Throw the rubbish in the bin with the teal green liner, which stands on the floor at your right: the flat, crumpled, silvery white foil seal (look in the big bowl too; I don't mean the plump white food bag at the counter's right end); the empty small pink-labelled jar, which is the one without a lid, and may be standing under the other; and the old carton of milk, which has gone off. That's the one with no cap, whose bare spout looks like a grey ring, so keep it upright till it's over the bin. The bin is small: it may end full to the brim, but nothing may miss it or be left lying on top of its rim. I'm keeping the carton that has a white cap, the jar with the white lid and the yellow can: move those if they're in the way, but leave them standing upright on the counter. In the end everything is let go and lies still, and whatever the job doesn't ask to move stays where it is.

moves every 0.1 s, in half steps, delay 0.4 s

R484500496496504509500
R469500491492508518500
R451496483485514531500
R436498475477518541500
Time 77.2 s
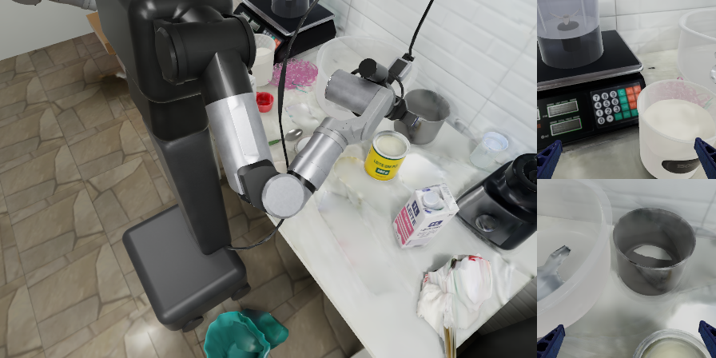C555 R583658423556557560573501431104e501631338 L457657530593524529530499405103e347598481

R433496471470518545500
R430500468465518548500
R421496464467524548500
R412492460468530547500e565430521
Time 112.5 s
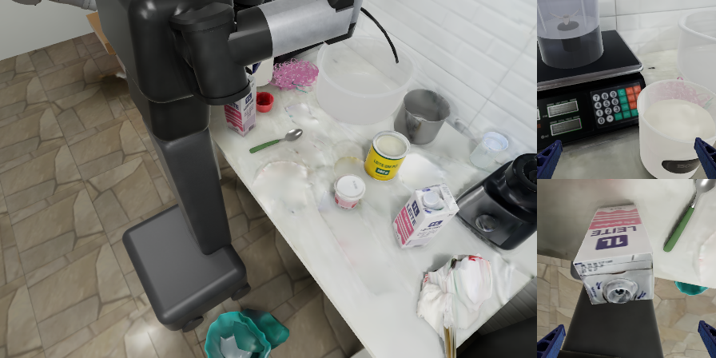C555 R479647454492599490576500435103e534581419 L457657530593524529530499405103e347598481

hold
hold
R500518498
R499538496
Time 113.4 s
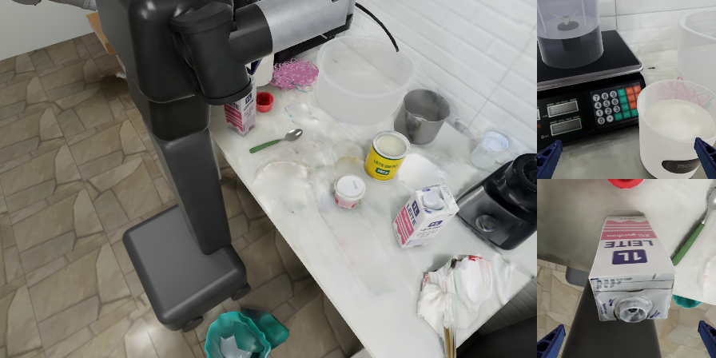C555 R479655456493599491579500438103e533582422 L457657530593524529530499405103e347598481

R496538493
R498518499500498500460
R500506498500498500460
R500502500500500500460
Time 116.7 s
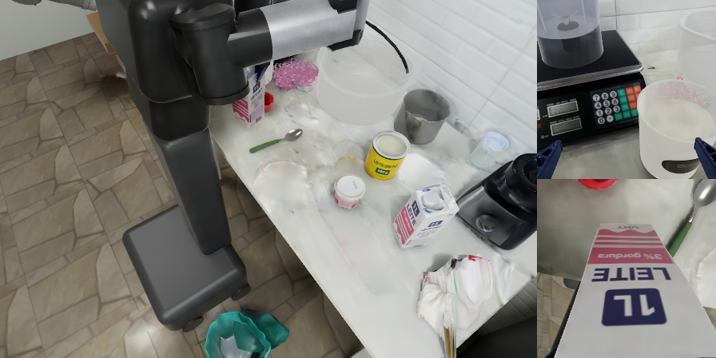C555 R489657447492599491570499429070e539583407 L457657530593524529530499405103e347598481

R569508388500524502490
R562510384500522502490
R550512376498520500490e440472358
R542512372498516500490e422462371
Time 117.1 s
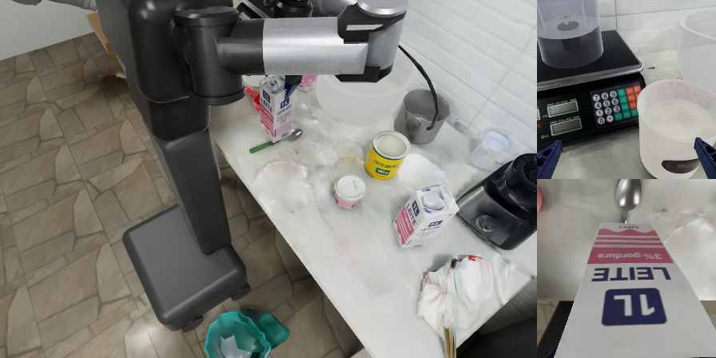C555 R509656427491599493552499415070e542579376 L457657530593524529530499405103e347598481

R529514369498512500490
R522514367498512500490
R511514363499508502490
R504514361
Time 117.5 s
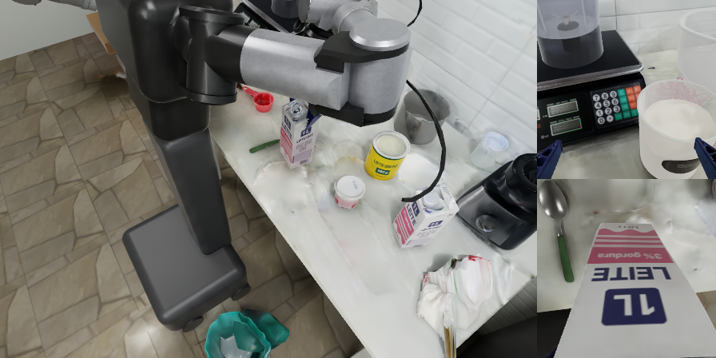C555 R521658403489599495541500409070e531572348 L457657530593524529530499405103e347598481

R492512360498502500490
R486510359
R474506362498498500490
R466504362498494500490e424446509
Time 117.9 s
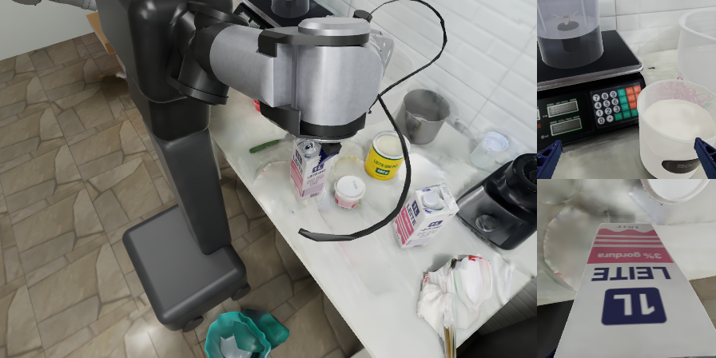C555 R525661376489599496538500408070e511558332 L457657530593524529530499405103e347598481

R454506367499492502490e434454515
R446506365496492501490
R441522381
R440536391
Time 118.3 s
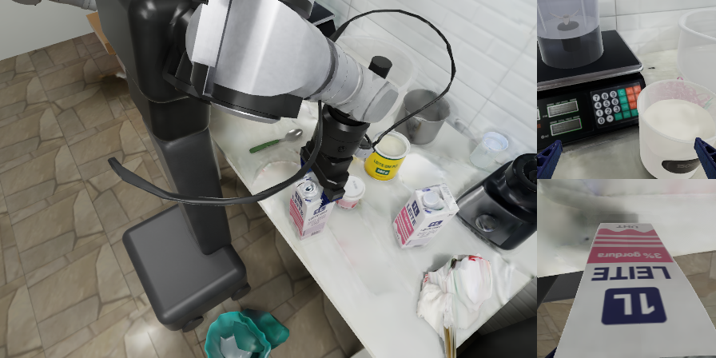C555 R521662348490599496543501410070e492547329 L457657530593524529530499405103e347598481

R450568422499518502490
R461592444499532502490e576534491
R466616471500534502490e610556493
R458624471497534503490
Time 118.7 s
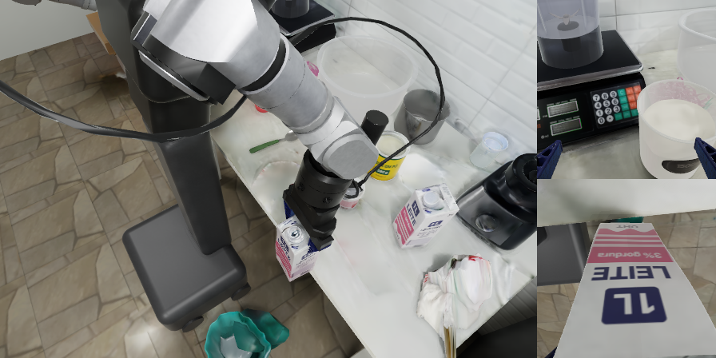C555 R510666325490599495548500412070e487544330 L457657530593524529530499405103e347598481

R449626478497526503490
R444624475497518503490
R433620469497508505490
R429616464
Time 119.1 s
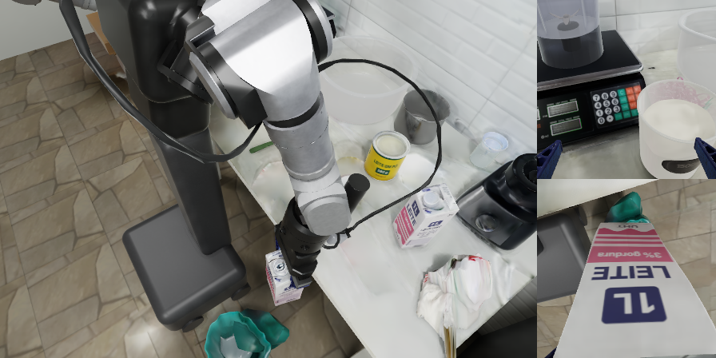C555 R505689319490599498525501403070e501555329 L457657530593524529530499405103e347598481

R425612463500496502490
R422610462500494500490
R424608459498492500490
R428608460498488500490e424610484
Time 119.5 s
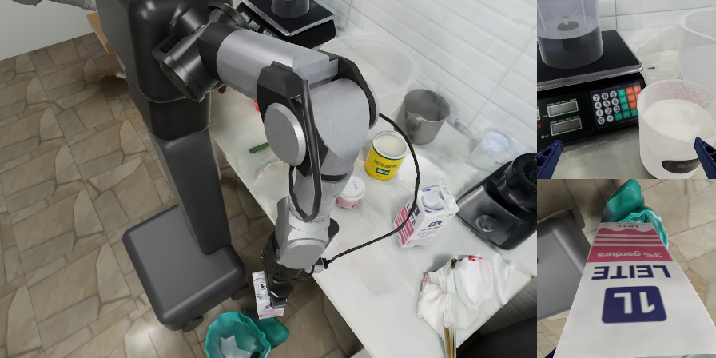C555 R494715315488599497518500402070e513579328 L457657530593524529530499405103e347598481

R435610463498488500490e400604486
R436606460492492500490
R463560466496498499490e411558499
R484542477
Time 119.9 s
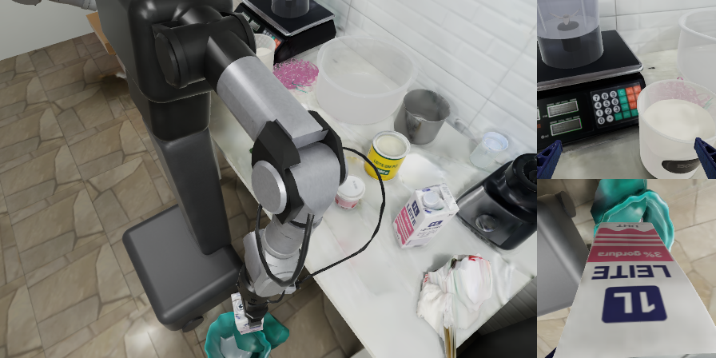C555 R480739311489599498526501403070e504603325 L457657530593524529530499405103e347598481

R494528475
R482546476498502499490
R481546482
R487538489
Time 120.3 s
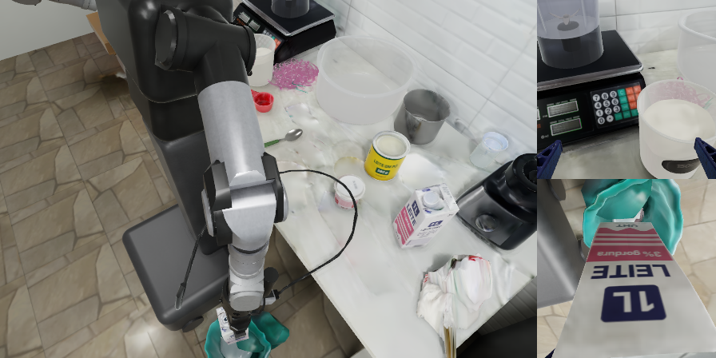C555 R472755307488599497532501405070e485620325 L457657530593524529530499405103e347598481

R500516484
R497504488
R494498491
R495498495
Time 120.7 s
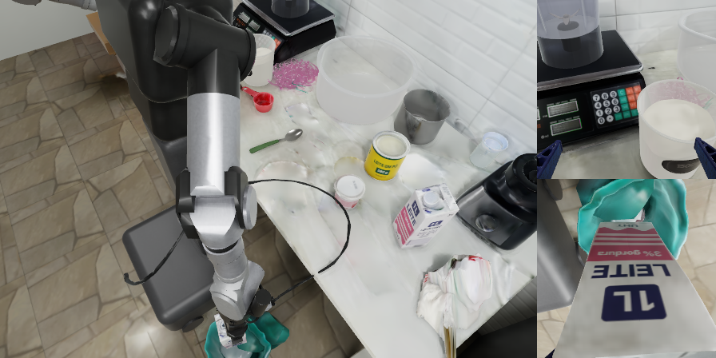C555 R469764305489599497531501405070e475630330 L457657530593524529530499405103e347598481

R495498495
R495498495
R495498495
R497498497
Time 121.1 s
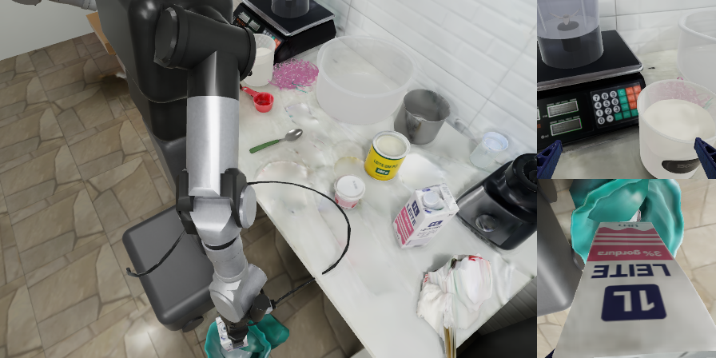C555 R469765305489599496531500405070e475633332 L457657530593524529530499405103e347598481

R497498497
hold
hold
hold
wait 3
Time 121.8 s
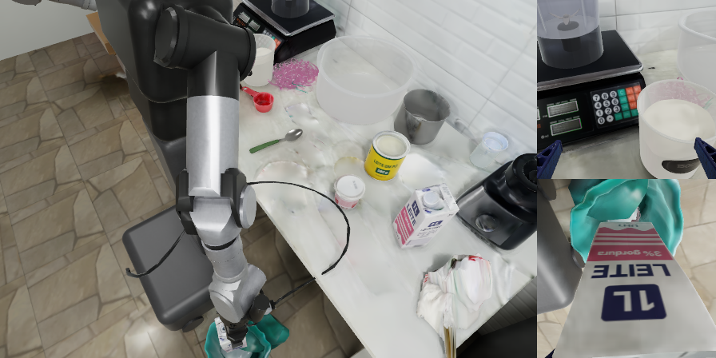C555 R469765304489599496531500405070e475632332 L457657530593524529530499405103e347598481

R500500500500500500535
R500500500500500500535
R500500500500500500528
R500500502500500500509
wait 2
R500482500501504496500
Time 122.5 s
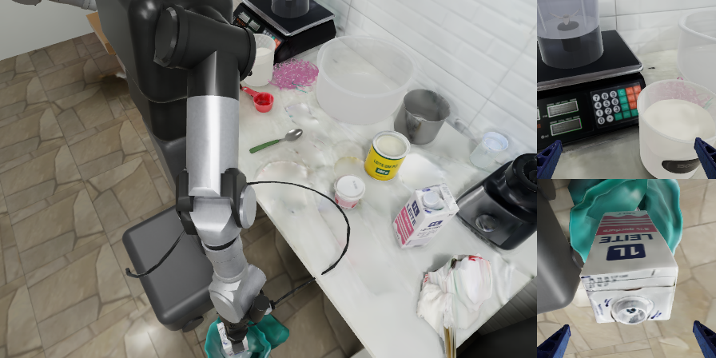C555 R469765304489599496531500405102e475632332 L457657530593524529530499405103e347598481

R500464498503508489500
R492436494505512480500e438422450
R495418495507518471500
R498416492507518471500
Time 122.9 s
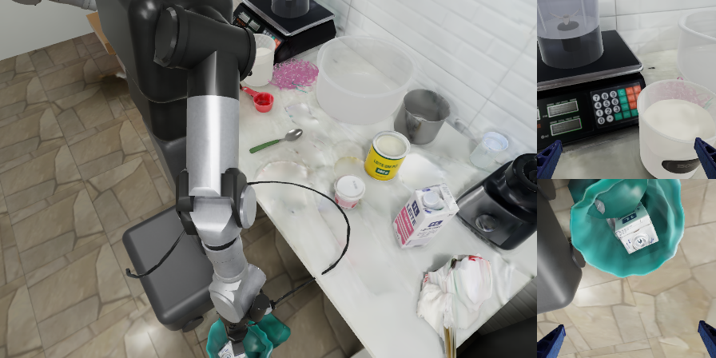C555 R470763304491599496529499404103e472629330 L457657530593524529530499405103e347598481

R499424494506518474500
R501444498503514481500
R501462496503510487500e435482520
R504482501502504493500e461498516
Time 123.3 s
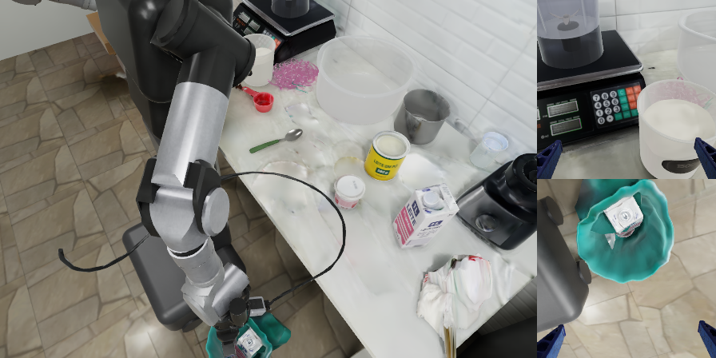C555 R468749302507600501521499402103e459616324 L457657530593524529530499405103e347598481

R503492497
R504500501
hold
hold
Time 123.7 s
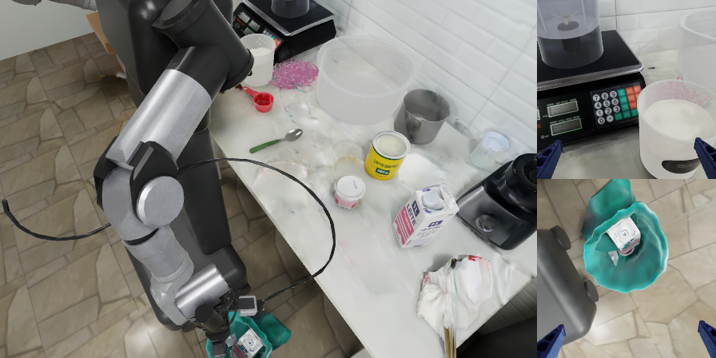C555 R468741302517598502514500401103e447609325 L457657530593524529530499405103e347598481

hold
hold
hold
hold
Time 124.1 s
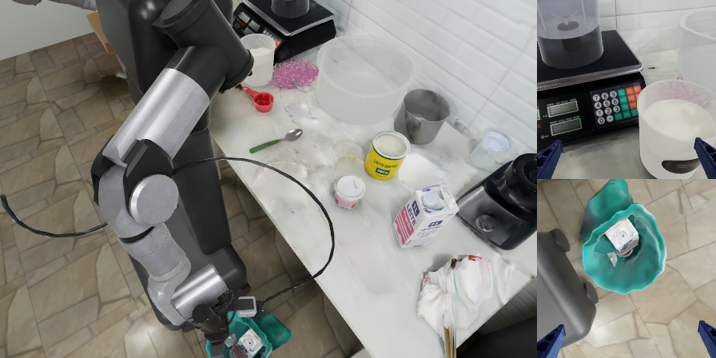C555 R468740302518598502514499401103e445609325 L457657530593524529530499405103e347598481

hold
hold
hold
hold
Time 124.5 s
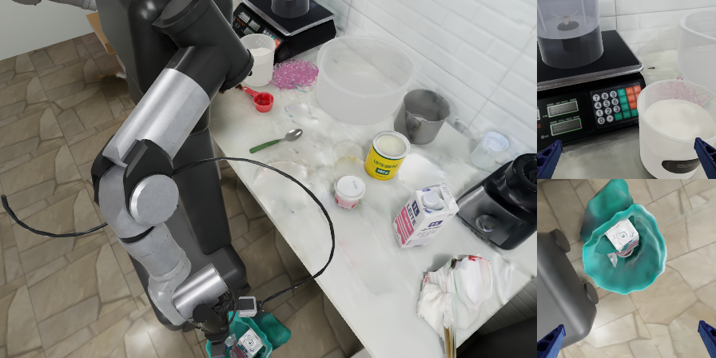C555 R468740302518598502514499401103e446609325 L457657530593524529530499405103e347598481

hold
hold
hold
hold
